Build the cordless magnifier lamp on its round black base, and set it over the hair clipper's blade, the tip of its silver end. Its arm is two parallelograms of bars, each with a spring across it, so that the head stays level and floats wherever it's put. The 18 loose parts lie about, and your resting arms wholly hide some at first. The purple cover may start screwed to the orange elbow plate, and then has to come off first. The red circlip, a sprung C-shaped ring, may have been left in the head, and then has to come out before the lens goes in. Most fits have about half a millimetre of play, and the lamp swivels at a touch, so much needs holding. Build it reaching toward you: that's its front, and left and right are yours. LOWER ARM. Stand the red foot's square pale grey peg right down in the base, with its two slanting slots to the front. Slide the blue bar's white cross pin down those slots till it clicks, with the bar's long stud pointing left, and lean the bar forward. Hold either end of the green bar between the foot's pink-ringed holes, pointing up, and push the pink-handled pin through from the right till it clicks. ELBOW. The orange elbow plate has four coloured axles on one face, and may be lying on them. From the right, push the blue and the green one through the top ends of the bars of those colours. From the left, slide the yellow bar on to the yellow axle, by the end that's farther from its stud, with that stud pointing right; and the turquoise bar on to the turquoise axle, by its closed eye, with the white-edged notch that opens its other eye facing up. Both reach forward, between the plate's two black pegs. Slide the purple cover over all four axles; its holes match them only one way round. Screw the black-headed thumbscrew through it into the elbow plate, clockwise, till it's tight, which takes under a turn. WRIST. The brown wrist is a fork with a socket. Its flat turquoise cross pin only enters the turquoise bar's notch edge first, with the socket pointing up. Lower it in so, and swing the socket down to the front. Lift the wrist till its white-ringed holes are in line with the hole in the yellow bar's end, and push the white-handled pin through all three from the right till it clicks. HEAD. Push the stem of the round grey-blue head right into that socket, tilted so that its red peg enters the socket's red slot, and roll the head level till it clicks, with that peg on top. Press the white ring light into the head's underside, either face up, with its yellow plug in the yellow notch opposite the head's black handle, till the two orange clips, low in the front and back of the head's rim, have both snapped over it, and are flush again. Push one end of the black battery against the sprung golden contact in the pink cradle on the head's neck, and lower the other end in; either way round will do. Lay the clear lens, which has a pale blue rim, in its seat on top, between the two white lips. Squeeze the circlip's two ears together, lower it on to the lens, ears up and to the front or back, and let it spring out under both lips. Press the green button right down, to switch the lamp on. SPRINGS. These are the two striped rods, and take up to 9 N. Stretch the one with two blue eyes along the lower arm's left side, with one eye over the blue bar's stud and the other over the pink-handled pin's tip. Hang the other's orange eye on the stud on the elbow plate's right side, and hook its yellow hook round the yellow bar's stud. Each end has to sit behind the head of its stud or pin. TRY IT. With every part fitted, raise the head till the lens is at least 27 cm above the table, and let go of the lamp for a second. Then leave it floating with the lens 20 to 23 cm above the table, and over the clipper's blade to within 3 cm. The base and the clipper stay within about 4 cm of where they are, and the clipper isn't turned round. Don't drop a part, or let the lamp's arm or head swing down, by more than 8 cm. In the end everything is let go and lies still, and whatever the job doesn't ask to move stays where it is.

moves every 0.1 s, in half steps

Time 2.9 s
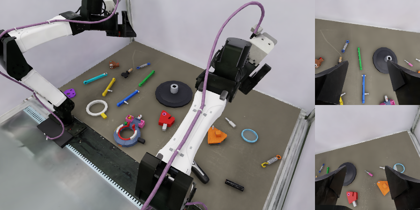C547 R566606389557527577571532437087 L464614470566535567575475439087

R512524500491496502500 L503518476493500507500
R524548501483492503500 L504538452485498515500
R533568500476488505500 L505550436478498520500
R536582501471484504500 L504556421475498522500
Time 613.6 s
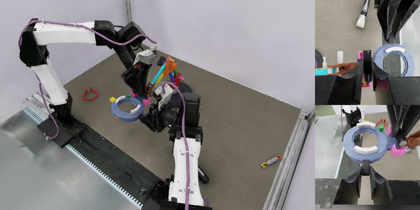C547 R486645372419521555558516580016 L485633394557559443442480421018

L517482508510490482490
L518476510510492482490
L518476512509492484490
L515476515509492486490
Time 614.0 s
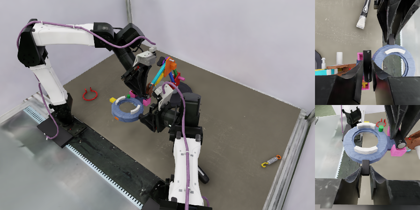C547 R486645372419521555558516580016 L485633393558558443442481421018

L515476515511492486490
L515476515511494486490
L513478515509494486490
L510480510507496487490
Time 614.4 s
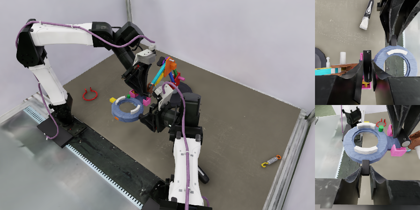C547 R486645372419521555558516580016 L486631394562558447443486419018

L509486508504498491490
L505496505
L502504502
L500506500
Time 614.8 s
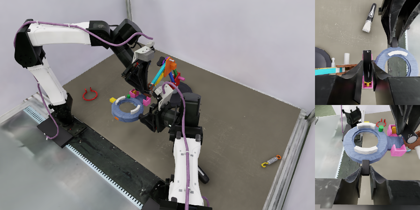C547 R486645372419521555558516580016 L487629395564556448443489418018

L500506500
L500506500
L500506500
L500506500
L500506500
L500506500
L500506500
L500512502
L499516504498500500490
L497518505496500497490
L499514504497502495490
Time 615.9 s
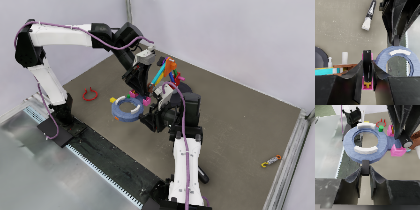C547 R486645372419521555558516580016 L486633395563558448444487418018

L502498502497502493490
L504486499496502491490
L503484496496504491490
L501484496498504491490
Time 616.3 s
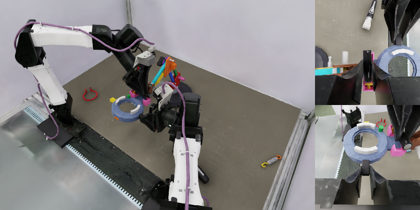C547 R486645372419521555558516580016 L486634395563557448444487418018

L499486496497504493490
L499486496497504493490
L499486496497502493490
L498488498
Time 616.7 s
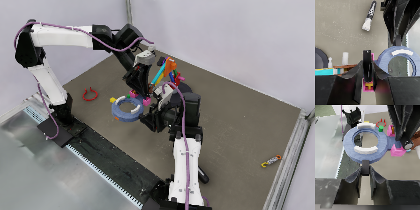C547 R486645372419521555558516580016 L487633395564556447443487419018

L496490497
L496490497
L498494500
hold
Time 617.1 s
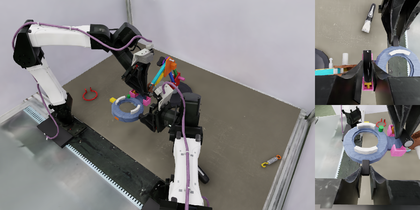C547 R486645372419521555558516580016 L486632395565554446442488419018

hold
L500504500
L500504500
hold
L500504502
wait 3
L500506500
L498512500500500500490
L498516500
L498516500
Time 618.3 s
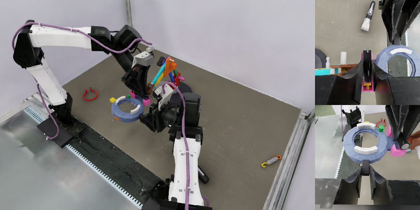C547 R486645372419521555558516580016 L486635395564555446443487419018

L500510500499500494490
L500508500499500494490
L502500500499500494490
L502496500
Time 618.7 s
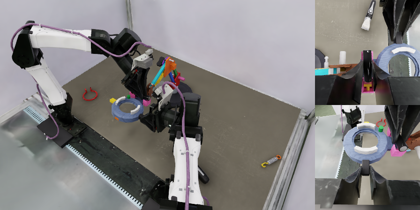C547 R486645372419521554558516580016 L485637395565554446443488419018

L502494500
L502494498
L500494498
L500494498
L500494498
L500496500
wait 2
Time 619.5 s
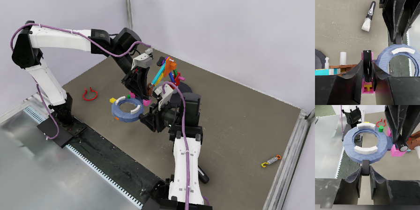C547 R486645372419521555558516580016 L486636395565553446442488419018

hold
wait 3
L496504501
L493504505498500498490
L488506508498500500490
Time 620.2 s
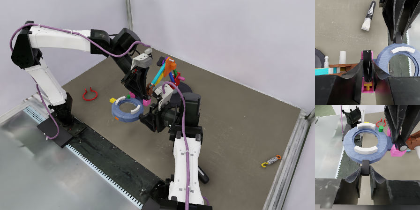C547 R486645372419521555558516580016 L485637395565553446443488419018

L488504510500500500490
L488504510502502502490
L483508511503500507490
L484508509505500507490
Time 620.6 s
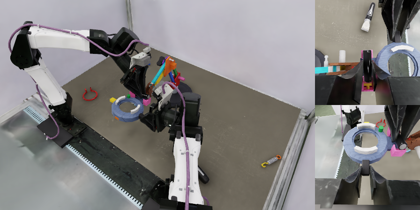C547 R486645372419521555558515580016 L484636396566551445442487419018

L486510507505500507490
L486510507505500507490
L488510508505500507490
L488510508505500507490
L488510508505500507490
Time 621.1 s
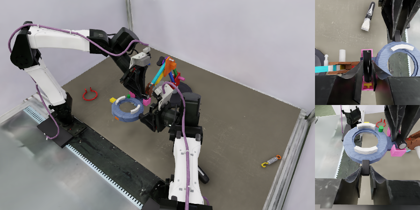C547 R486645372419521555558516580016 L484636396565552445442487420018

L489508506505500507490
L491506504503500505490
L495504505
L499502506
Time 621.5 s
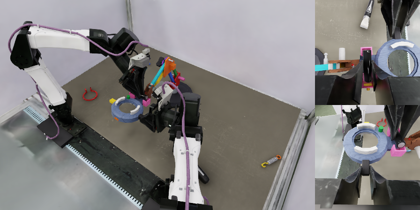C547 R485645372419521554557516580016 L483637396564553444441487420018

L499500504
L501500504
hold
L504500503
L504500503
L504500503
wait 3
L500504498502498502490
L499506496504498503490
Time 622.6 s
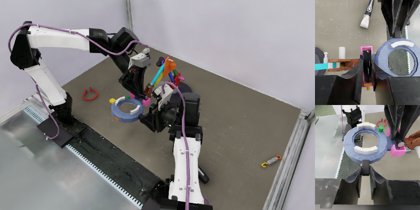C547 R485645372419521554558516580016 L482637396564554445442487420018

L499508494507500507490
L499510494508502510490
L498512498509502514490
L497518495509502518490
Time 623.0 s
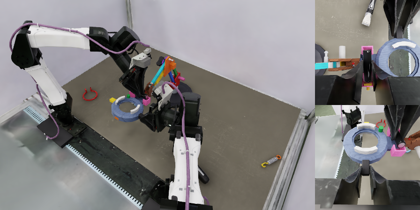C547 R485645372419521554558515580016 L483637397563558448443488418018

L497520495511504518490
L495522495511506518490
L495522495511506517490
L495524495509506516490
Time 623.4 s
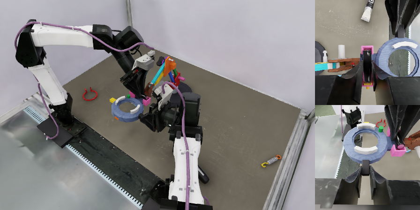C547 R485645372419521554558515580016 L483637396558564450444488418018

L493524496509506516490
L493524496509504516490
L495522497508504512490
L495520497504504509490
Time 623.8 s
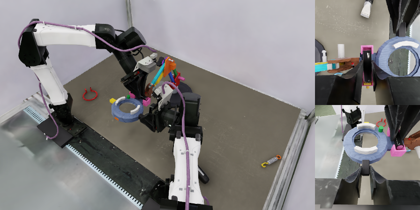C547 R485645372419521554558516580016 L483638396555568452443488419018

L495518497503504507490
L495516497501504506490
L495516495501504506490
L495516495501504506490
L495516497501504506490
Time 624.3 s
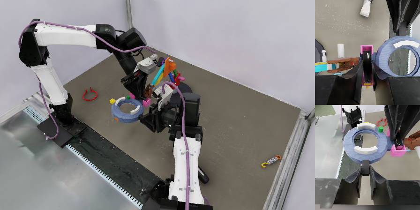C547 R485646371419522554558518580016 L483639396553569451442487419018

L496512497
R502496502 L496508499
R501496504 L496504499
R501496504 L496504499
R500496502 L496504499
R500494502 L496504499
R500496502 L496502499
R500496502 L496504499
R500496502 L496502499
R500496502
R500496502
R502496502 L502502500498500502490
R500496502 L506504501494500501490
R500496502 L508504500494498499490
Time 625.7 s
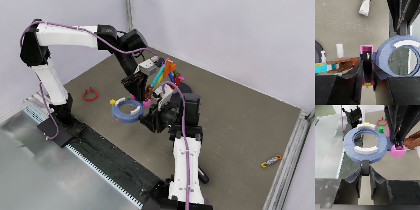C547 R485646371419522554558518580016 L483640395552570451442487420018

R500496502 L509506498493500496490
R500496502 L505506497493498496490
R500496502 L505508497493498496490
L505508497493498496490
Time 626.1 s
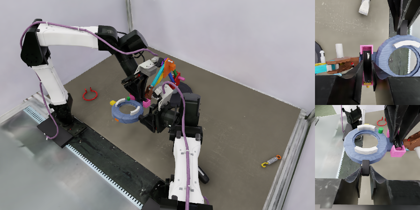C547 R485646371419522554558518580016 L483641395552570450442486420018

R500496502 L505506495495498497490
R500496502 L505504495495498497490
R502496502 L505502497495498497490
R502496502 L505500497495498497490
L505500497495498497490
L505500495495498497490
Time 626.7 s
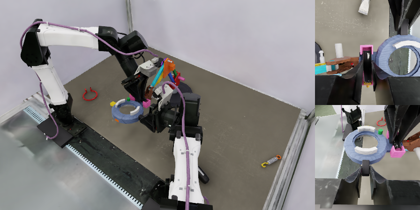C547 R485646372419522554558518580016 L483642395552570450442486420018

L505500495495498497490
L505498497495498497490
L505496497
L505496497
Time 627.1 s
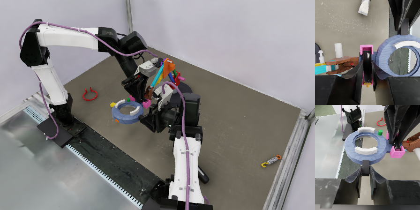C547 R485646372419522554558517580016 L483642396552569450442485420018

L505496497
L505496497
L505496497
L505496497
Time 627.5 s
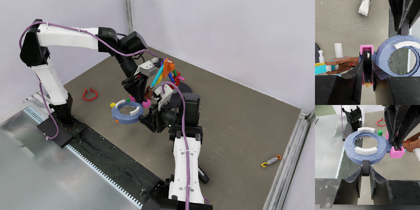C547 R485646372419522554558517580016 L483642396552569449443484419018

R502500500502500502490 L505498495
R504502501503502505490 L503500495500502498490
R504504501505502507490 L505500495
R502506500506504509490 L505500495503504496490
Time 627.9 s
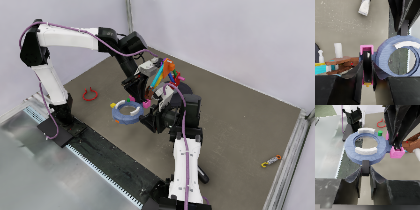C547 R486646372418519554557516581016 L483642396553568449443484419018

R502506498504504509490 L507498495503504496490
R502504498504506509490 L509498494503504495490
R502502500500504508490 L509498494503504495490
R500502500499504506490 L507498493503504496490
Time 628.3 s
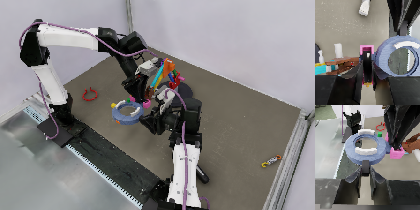C547 R486647372418515556557515581016 L483642396553568449443484419018

R500502500495502505490 L507498493503504496490
R500502500495502503490 L507498493503504496490
L507498493503504496490
R500504500 L507498495503504496490
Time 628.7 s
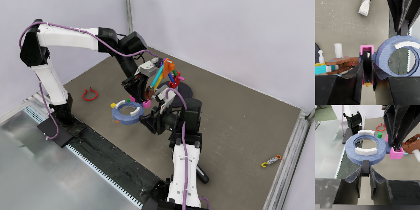C547 R486646372418514556557516580016 L483642395553569450443484419018

R500506500 L507498495501504496490
R502506500 L507496495
R502506500 L507496495
R502506500 L507496495
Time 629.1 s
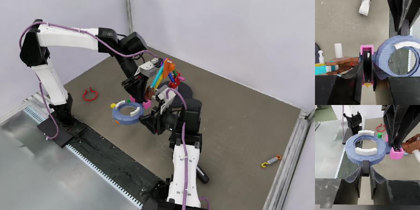C547 R486646372418514556557516580016 L483643395552569450443485419018

R502506500 L507496495
R502504500 L507496497
R502504500 L507496497
R500504500 L507496497
R500504500 L507496497
R500504500 L504496501500500498514
R502504500 L499498504500498500507
L499498504500498500506
L501498506
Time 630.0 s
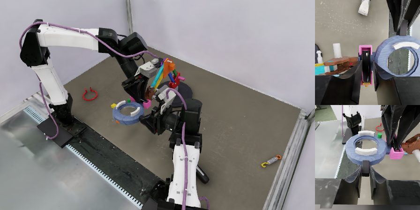C547 R486646372418514556558516580016 L483643395552569450443485420023

L501498506
L501498506
L501498506
L501498506
L501498506
L501498504
L501498504
L501498504
L501498504
L501498504
L501498504
L501492504
L501488504
L501482506
L499476506
L498472508
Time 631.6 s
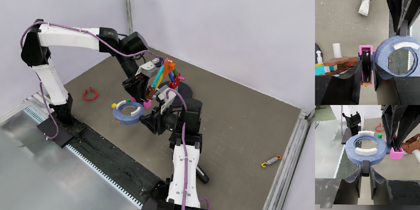C547 R486646372419514557558514580016 L484642395552569450443484420023

R496502497 L498468508
R496502497 L498464510
R496502497 L496462507
R498504498 L496466507
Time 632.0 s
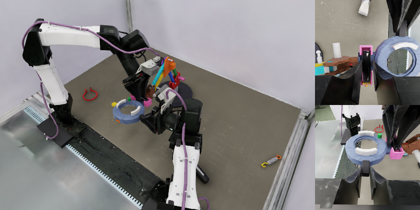C547 R486645372419513557558512580016 L484640396551570450443483419023

R498506498493502503490 L495470505
R499508496491502502490 L495472505
R499510496491502502490 L495474503
R499510496491502502490 L495474503
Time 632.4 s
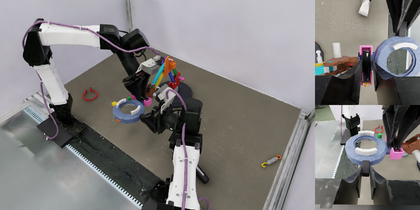C547 R486645372419513557559511580016 L484640396551570450443484419023

R499510496491500502490 L495476503
R499510496491500502490 L495476503
R499512496491500502490 L495480503
R499512496491500502490 L495484503
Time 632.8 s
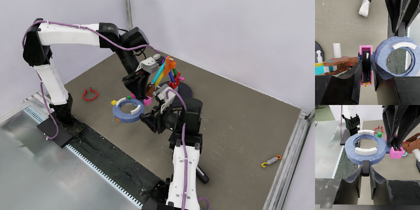C547 R486645372419513557559512580016 L484638396551570450443484419023

R499512496491500502490 L495488503
R498508498 L494492501
R503496507509502498490 L491508494
R504494509509504498490 L491518492498502508500
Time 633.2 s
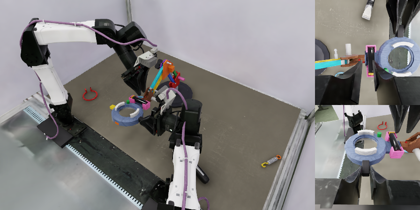C547 R485647370418515555557519580016 L484634397555567451443488419024

R506494509509504498490 L493522494498502508500
R504494509509502498490 L493522494498502508500
R504494509509502498490 L493522494498502508500
R503494507509502498490 L495520495498500508500
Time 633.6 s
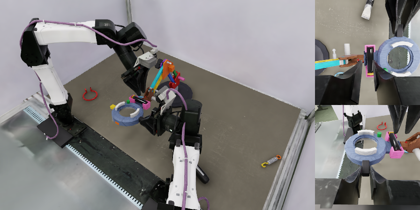C547 R486647371418515556558518580016 L484635397555568451443487419024

R503494507507502497490 L495518495498500508500
R501492504507500497490 L497512495
R502494502 L498510498
R502494502 L498506498
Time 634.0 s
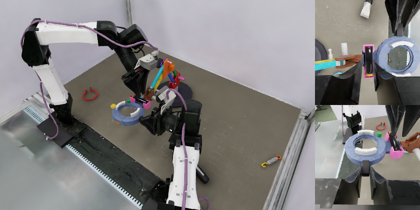C547 R486647371419514556558517579016 L484637397553568450443486419024

R502494502 L498502500
R500494502
R500494502
R500494502
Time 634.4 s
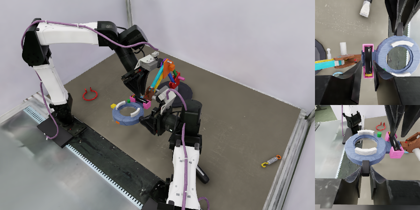C547 R486647371419514557558517579016 L483637397552569450443485419024

R500494502
R500494502
R500494500
R500494500
